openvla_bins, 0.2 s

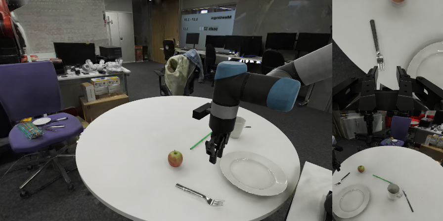R 167 150 590, -2 91 42, 67 -30 67, 34. Camera 562, 0 -91 -42

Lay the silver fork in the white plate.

120 141 129 128 119 124 103
